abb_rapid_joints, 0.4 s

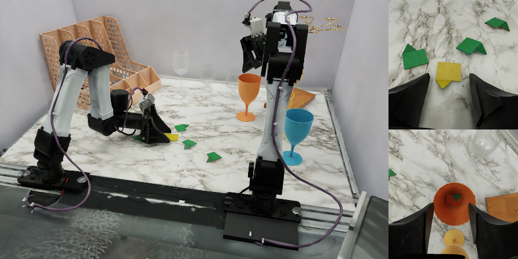R joints 0 110 105 -48 -35 -38, 475 -231 216, 49 58 -65, 76 -65 -1, 52. L joints -24 125 29 83 55 6, 282 33 19, 18 -97 -14, -98 -19 8, 62. Camera -641 -243 687, 81 16 -56, 19 -98 0
T_ROB_R: MoveAbsJ [-0.4,109.7,104.5,-47.5,-35.2,-38.1], vmax, fine, tool0;
T_ROB_R: g_MoveTo 52.5;
T_ROB_L: MoveAbsJ [-24.1,124.5,28.6,83.5,54.6,6.1], vmax, fine, tool0;
T_ROB_L: g_MoveTo 62.2;

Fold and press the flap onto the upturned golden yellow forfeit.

T_ROB_R: MoveAbsJ [1.2,107.6,104.7,-49.2,-33.7,-35.9], vmax, fine, tool0;
T_ROB_R: g_MoveTo 52.2;
T_ROB_L: MoveAbsJ [-25.3,97.5,24.2,40.7,34.5,5.7], vmax, fine, tool0;
T_ROB_L: g_MoveTo 61.7;
